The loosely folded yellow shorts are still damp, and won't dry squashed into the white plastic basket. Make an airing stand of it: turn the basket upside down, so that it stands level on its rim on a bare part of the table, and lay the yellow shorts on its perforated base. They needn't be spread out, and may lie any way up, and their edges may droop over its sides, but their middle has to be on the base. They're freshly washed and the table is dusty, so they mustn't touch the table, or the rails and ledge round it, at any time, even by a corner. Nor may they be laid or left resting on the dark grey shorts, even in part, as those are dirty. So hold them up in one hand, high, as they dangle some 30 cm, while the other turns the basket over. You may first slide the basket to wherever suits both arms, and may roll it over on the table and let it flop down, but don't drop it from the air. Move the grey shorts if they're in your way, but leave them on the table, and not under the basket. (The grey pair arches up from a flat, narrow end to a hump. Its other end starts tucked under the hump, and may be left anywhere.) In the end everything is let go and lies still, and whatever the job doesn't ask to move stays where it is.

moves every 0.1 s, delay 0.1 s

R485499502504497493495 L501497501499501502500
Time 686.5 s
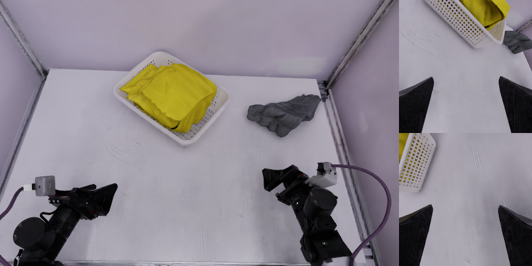C560 R560686326495535593581557483088 L445672313528515595578440486088

R471497504507495486495 L503494503499502504500
R459494506511493480491 L505487505498503508500
R459490510515494477494 L507478509499504512500
R466485514518498476491 L509469511500506516500
R468481516521499477495 L508469513499506519500
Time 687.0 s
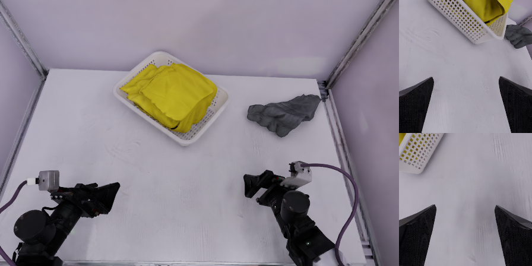C560 R544690324487533593592539499077 L447669314531521593582444485088

R467476517522499478492 L508470513498506522500
R465470519524498479495 L508472513497506523500
R462463520525497481491 L508472512496507524500
R457459522525496482494 L507473512496506525500
R454459521525496483491 L506474511495506525500
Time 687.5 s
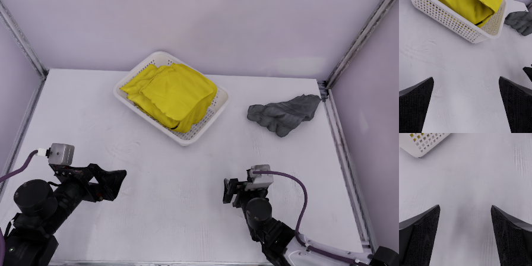C560 R530693326484523596599506515065 L453657319534533588591464478088

R453462518524495482495 L507475510495507525500
R453466516522495482492 L505475510495507525500
R454468514521495481495 L505475510495507526500
R453469513521494482491 L505475509495507526500
R452471512520493481494 L505475507495507526500
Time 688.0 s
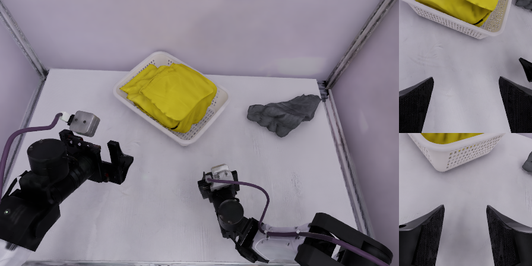C560 R512689331477508597594477525054 L458648325532548581595487470088

R452474511519493480491 L500482503497505519500
R451475511519493480494 L496492499498502513500
R451477512518492480491 L492502496498501508500
R452481513517492479495 L495500497499500505500
R454483516517491478495 L498496499501501503500
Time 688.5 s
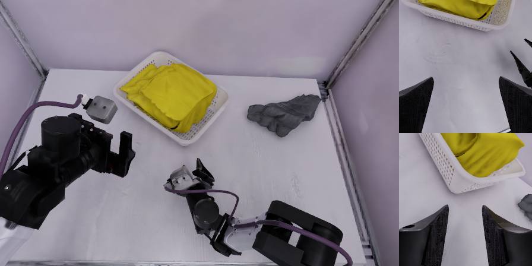C560 R495687337467499595579445527041 L459645325528557578594500467088

R453485519517490478500 L498494501
R453488522517488478500 L499493501
R454490525516488478500 L500494501
R456491529516488478500 L501496501
R459491533516488477500
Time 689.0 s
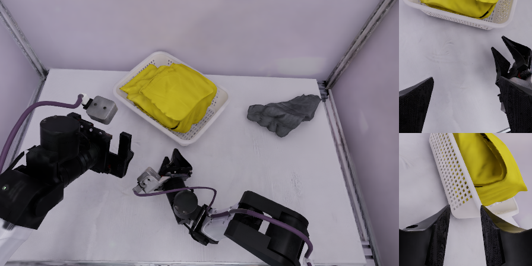C560 R481687344456495589560424525039 L458644326527556578594502466088

R461495535516489476495
R461499535515489474495
R459502533515488474495
R458503532514488473500
R470500522511490480500
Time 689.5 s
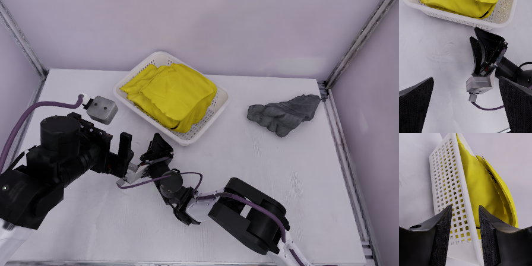C560 R467688359443495582532406516034 L458644326527556578594502466088

R472500521510491482500
R475499519509492484500
R473498521509492485500
R481499516507494488500
R484500514506494489500
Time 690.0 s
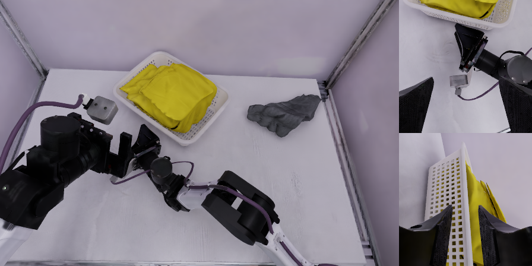C560 R460689365437498577515402510034 L458644326527556578594502466088

R485499513506495491500
R484497513506495492500
R486496513505496493500
R489496511505496494500
R489495511505497495500
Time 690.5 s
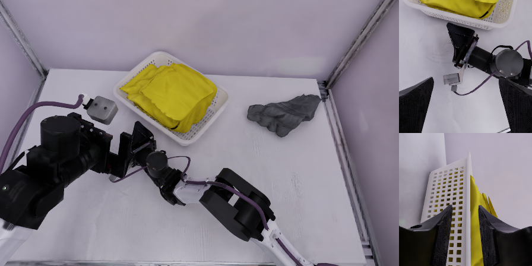C560 R456690368433502575504400506034 L458644326527556578594502466088

R490495511505497496500
R490496511504497496500
R492495509503497497500
R494494507503498498500
R496493506503498500500
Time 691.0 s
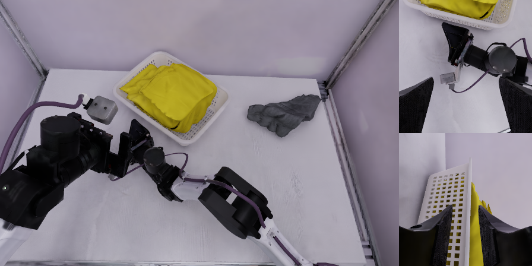C560 R454691370432504573498400504034 L458644326527556578594502466088

R496493505
R496493505
R496492505
R498492505
R499493503
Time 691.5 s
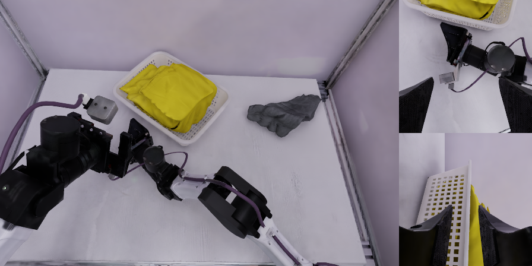C560 R453690371431503572498400502034 L458644326527556578594502466088

R500496501
R499498500
R499498499
R499498499
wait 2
R508500508 L508501506498501501500
R516501517500501500500 L517502513497503502500
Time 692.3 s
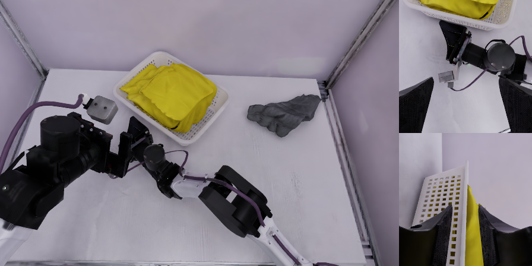C560 R453689371431502572499400501034 L459644326527556579594502466088

R520501521 L524505518495504503500
R521501523 L525511518493504504500
R518501520500500500495 L522514513491504505500
R512501516500499500495 L521514507490504506500
R505501508500498500468 L519516502488504507500
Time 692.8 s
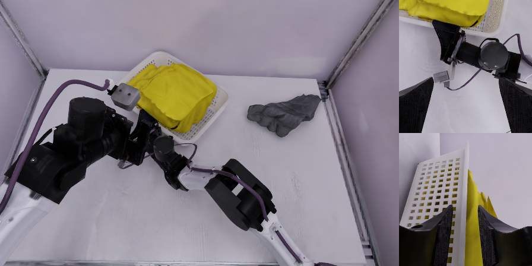C560 R460689380432502573499400502029 L469644334531560573591503459088

R503501505500499500471 L518519499487504508500
R503500497500501500482 L516522498486503509500
R504502491499503500495 L515523497485503509500
R504502477499504500495 L515523496485503510500
R502502464499504500495 L514523495485503510500
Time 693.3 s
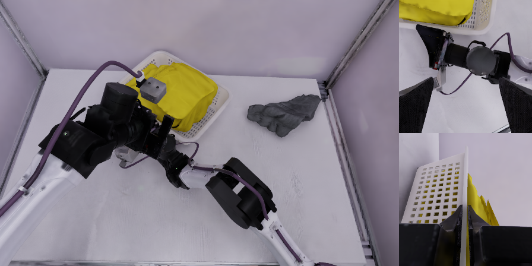C560 R461689378430500572499400499005 L480648337532571563588504452088

R503500453498506500495 L512522494485503510500
R502500446497507499495 L509522493486503509500
R501499448497507499495 L505520492487502509500
R503499449497509499495 L505519491487502508500
R506499451497510500495 L507518492487503508500
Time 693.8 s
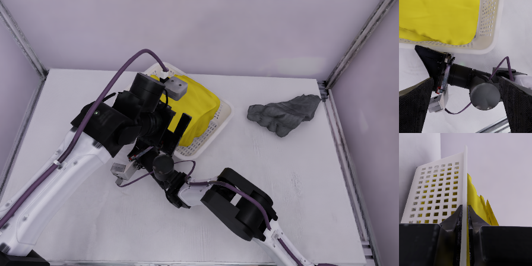C560 R460689362433499575499400499005 L486652338529579554585504448088

R509499455497511499495 L507518492488503508500
R510498454497513499495 L508519491487503508500
R511498455497514499495 L507520490487503508500
R512498457497514500495 L506518490487503508500
R512497468498512500495 L501516489489502507500
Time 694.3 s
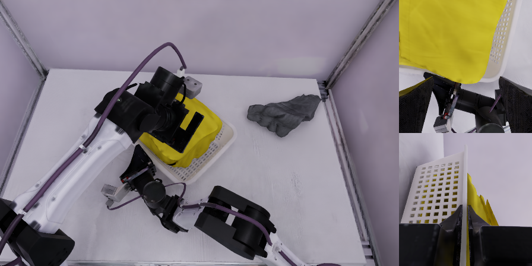C560 R460689344442500581499400499005 L492655339526584547583505445088

R513497474498511500495 L496514488490501506500
R514497478498511499495 L493511487492501505500
R515497479498511499495 L494509488493501504500
R514497479498510499495 L495509490494501503500
R513496481498509499495 L495509491494501503500
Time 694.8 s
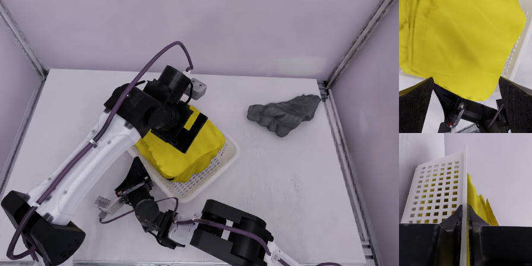C560 R460689338447499585499400499005 L492656338524587544583505444088

R512496483498508499495 L496508492495501503500
R512496484498508499495 L497507494496501502500
R512496485498507499495 L499504497
R511496485498507499495
R511496486498506499495
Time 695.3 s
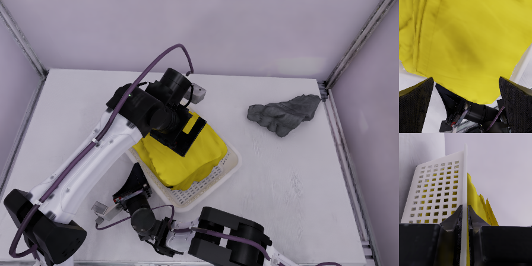C560 R461689333452499588499400499005 L491658336523589539582504444088

R511496489498506499495
R510496491498505499495
R510496493498504499495
R510496493498504499495
R510496493498504499495
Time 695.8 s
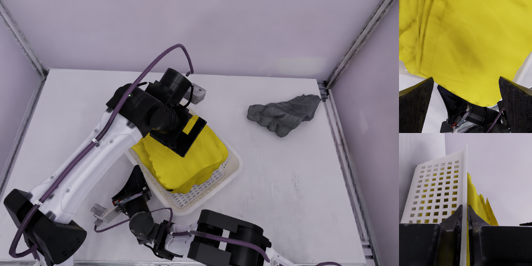C560 R462689332453499588499400499005 L491658336523589539582504444088

R509495494498504499495
R508496495498503499495
R506496498
R504497500
R502498501
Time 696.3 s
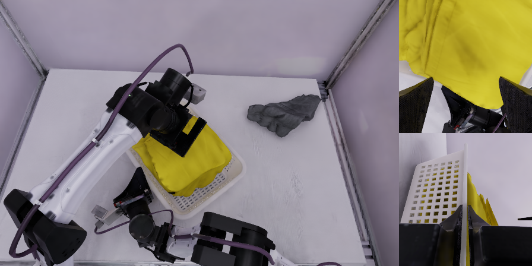C560 R464688330456501590498400501005 L491658336523589539582504443088

R500499501
hold
hold
L504513505
L507527510
L507529510
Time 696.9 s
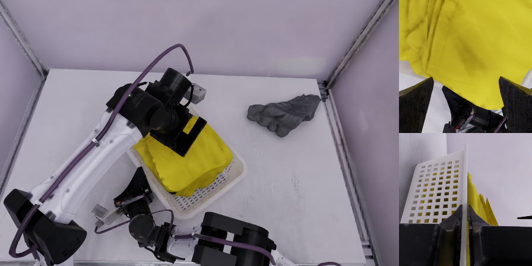C560 R464688330456502590498400501005 L492660337524589540582504443088

L508537511
L510539514
L508532511
L508536512
L505541511499499502500
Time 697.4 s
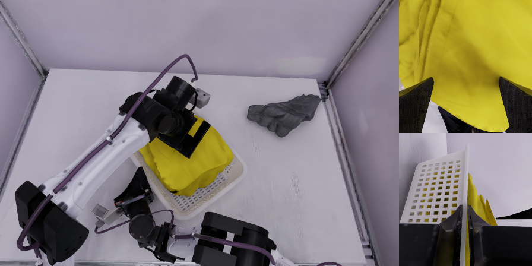C560 R464689331456502590498400501006 L497668341528587541582501442088

R498499500 L503548510497498504500
R498499499 L499547508497498506500
R498499499 L496551508496497508500
R497498498 L495555508496497509500
R497498498 L494558508495497510500
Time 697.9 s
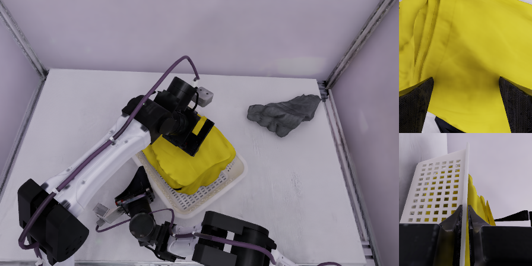C560 R465689331457502590497400501006 L499669343533585542581499441088

R497498498 L494559508495496510500
R497498498 L493561508495496511500
R496498497 L492562508494496511500
R495498497 L491565507494496511500
R495498496 L491567507493496512500
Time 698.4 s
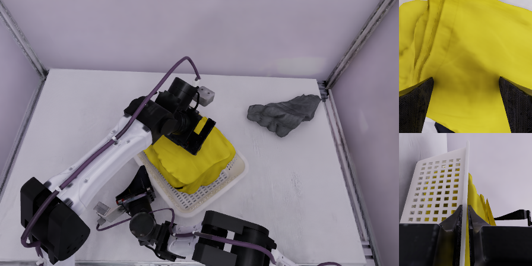C560 R466689332459502591497400501006 L501670345534583544580498441088

R494498496501498502495 L491568505493496512500
R493498496501497502495 L490567504493496512460
R492498496501497502495 L490564503493496512460
R492498495501496502495 L487566503493496513460
R491498494501496502495 L481567504492494516460
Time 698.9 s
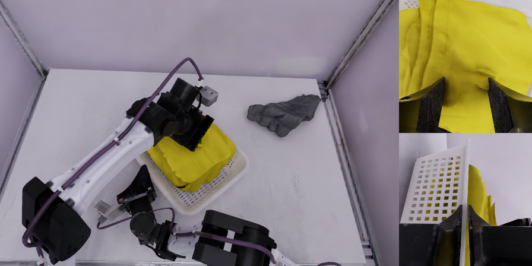C560 R467689332461502592497400501006 L504670345538581544578497438053

R490498494501495502495 L481567502491493515460
R489498494501495502495 L480568501490492515460
R488497494501495502495 L484562495489495513475
R488497494501495502495 L487562494489496512478
R488497494501495502495 L489561492488498511479
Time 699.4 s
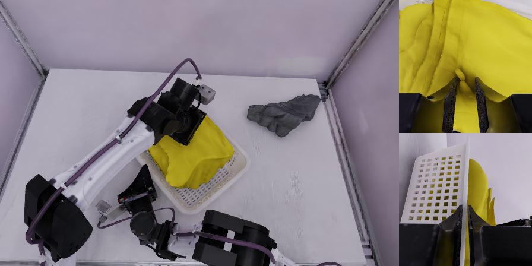C560 R468689332461502592496400501006 L501672348532582548582502443022

R488497494501495502495 L489561492488498511480
R488497494501495502495 L489560492488499511480
R488497494501495502495 L490561491488499511490
R488497494501495502495 L490560491488499511490
R488497494501495502495 L490560491488499510490
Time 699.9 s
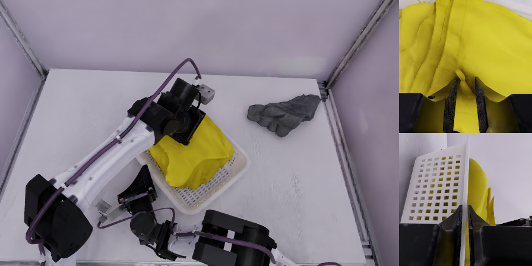C560 R468689332461502592496400501006 L501672348531582549582502443021

R489497494501495502495 L490560491488499510490
R489497494501495502495 L490560491488499510490
R488497494501495502495 L491560491488500510490
R489497494501495502495 L491560490488500510490
R489497494501495502495 L491560490488500510490
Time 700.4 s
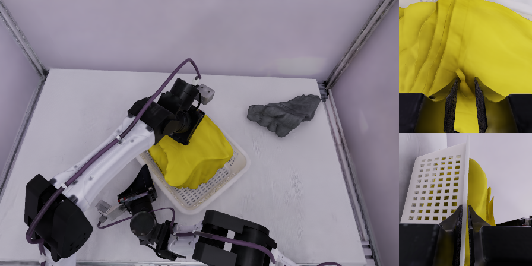C560 R468689332461502592496400501006 L500672349530582549583503444020

R489497494501495502495 L492560490488500510490
R489497494501495502495 L492559490488500510490
R489497494501495502495 L492559490488500510490
R489497494501495502495 L491551489489500508490
R489497494501495502495 L491543488490500507490
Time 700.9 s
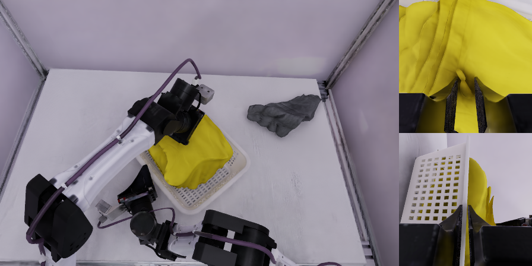C560 R468689332461502592496400501006 L500672349530582550583504444019

R489497494501495502495 L491535488492500506490
R489497494501495502495 L491528487493501505490
R489497494501495502495 L491520487494501504490
R489497495501495502495 L491512486495501503490
R490497495501495502495 L491505486496501502490
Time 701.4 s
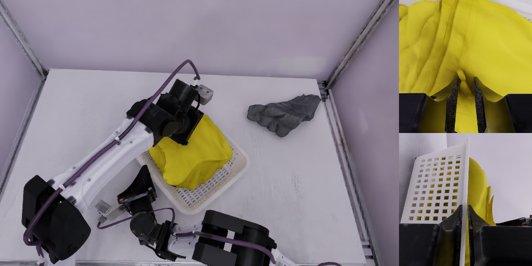C560 R467689332460502592497400501006 L499672348529581550583504445018

R492499497500496501495 L492498487498501501490
R495500499 L493491488499501499484
R499503502 L495484490501501498487
R504504506499502498495 L495473490504501496490
R508504509499504498495 L495463490506501494492
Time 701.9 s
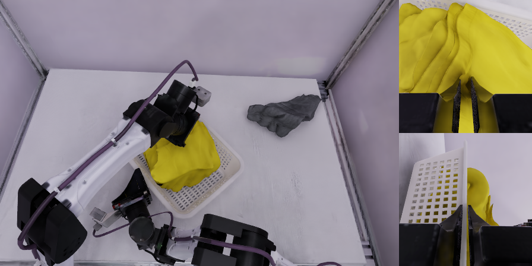C560 R462687329452499588501400500005 L497670346528582549583504445009

R510505509499505498495 L494449488510501491492
R512506509499506497495 L493438486512501490492
R513506509499507497495 L492431485514501488492
R512506508499506497495 L492428486516501487492
R511506507499506498495 L492425486517501486492
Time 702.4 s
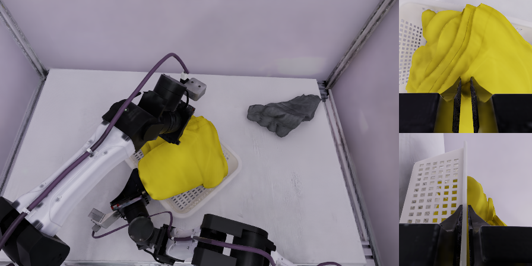C560 R461687329451499587500400500005 L495651342536573559583503445009

R511506506499506498495 L492420486519501485492
R510506506499505498495 L493416487521500484492
R509506505499505498495 L493411488522500483492
R507505504499504498495 L496430492518500486492
R505505501 L499448496514500489492
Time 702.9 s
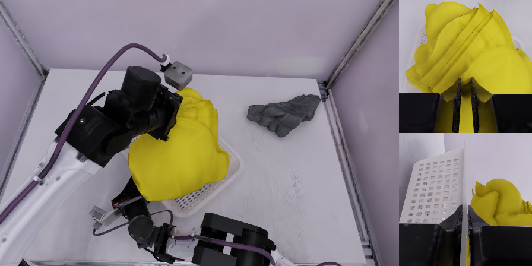C560 R463687330455500589499400500005 L492631337543558569584503445009

R502504500 L502464499510500492492
R501503499 L502474500508500494492
R500503499 L502475500507500494492
R500503499 L502475500507500494492
R500503499 L502476500507500495492
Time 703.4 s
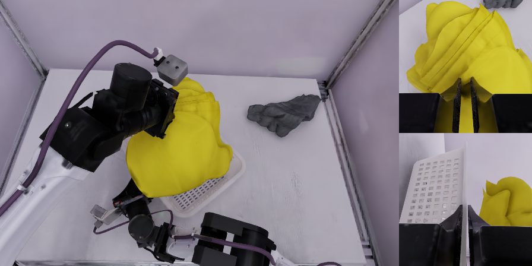C560 R463687330456500590498400500005 L492627338545554571584502445009

R500503499 L501478499506500495492
R500503499 L501482499505500496492
R500503499 L499490500503500498492
R500503499
R500503499 L501505501
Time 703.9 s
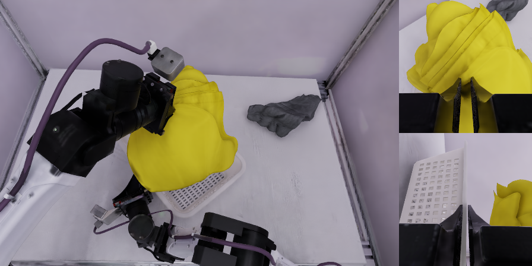C560 R464687330456501590498400500005 L492620337548547574583502445009

R500502499 L500507501
R500502499 L500507501
R500502499 L500507501
R500502499 L500506501
L500506501
L500506501
L500506501
L500506501
L500506501
L500506501
L500505501
L500504500
L499502499
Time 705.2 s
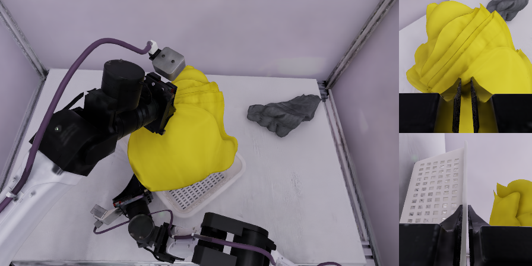C560 R464688330456501590498400500005 L492622338547548574583502445009

hold
hold
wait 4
L494495502501498499492
L489489503501497499492
L479479506503494498492
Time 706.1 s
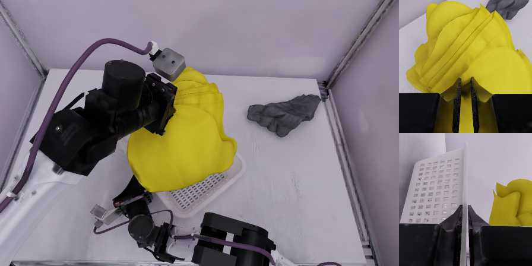C560 R464688330456501590499400500005 L492622337547549574583502445009

L470468508504492497492
L474469508505493496492
L472465507506493496492
L471466506505492497492
L466461507506491496492
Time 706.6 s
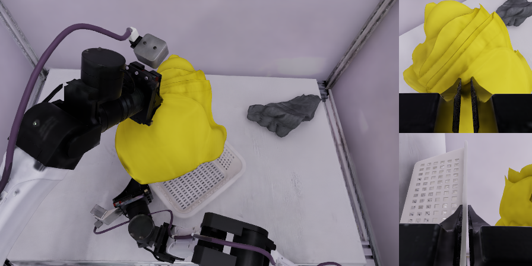C560 R464688330456501590499400500005 L482613341541545579588502453009

L460460507507489496492
L458469507505488497492
L456477504503488499492
L453478501503487499492
L451478500504486498492
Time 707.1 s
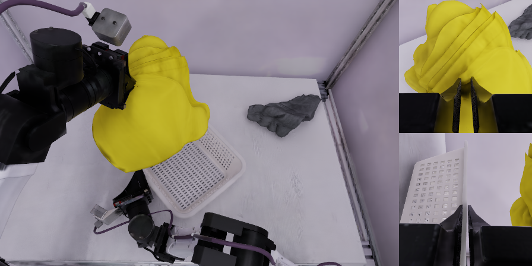C560 R464688330456501590499400500005 L469604344533540585593502464009

L450479498504485498492
L448478495505485498492
L447477493506484498492
L448477492506484498492
L447480492506484499492
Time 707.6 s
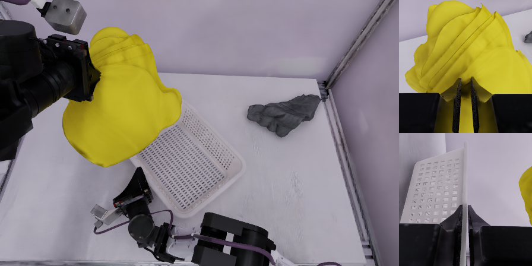C560 R464688330456501590498400500005 L451601345517539591598502480009

L448485494504484499492
L449488495503485499492
R500488500497500505495 L449491495503485499492
R500476500493500509495 L449490494503485499492
R500465500491500513495 L451488493504485499492
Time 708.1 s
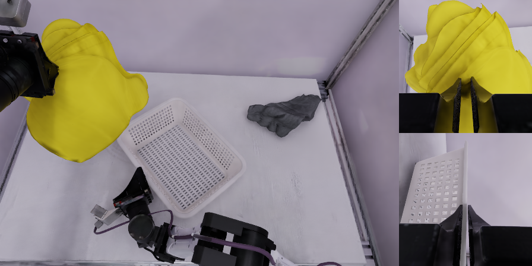C560 R464689330456503590498400502006 L431598345500537593600502500009

R500453500489500518495 L452488493504486500492
R499447500489500521495 L453488493503486500492
R497448500489499522495 L453487493504486500492
R496449500489499522495 L453486493504486500492
R494449501488498523495 L453485495505486500492
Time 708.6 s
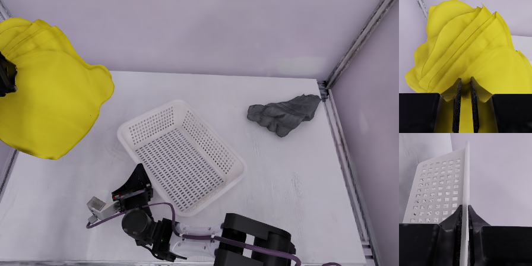C560 R465679329457509590513402516006 L412597344482536592598502519009

R493449502488498524495 L454485497505487500492
R493446501487498527495 L468488500504491500492
R492444500485497529495 L483491502503495500492
R491445499483496531495 L496493503
R489445498482495533495 L499492501
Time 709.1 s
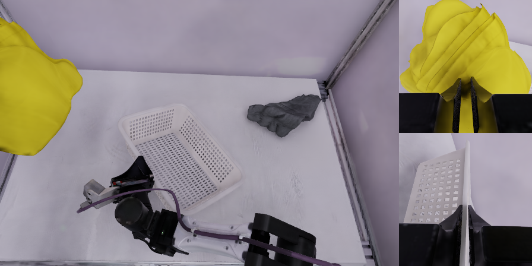C560 R466668330460514591535411529006 L400596343471535589595502530009

R489450497482495533495 L500492501
R489455497482494533495 L500491501
R492461498481494533495 L500493501
R493464499481493534495 L499495501
R496470500480493535494 L499498501
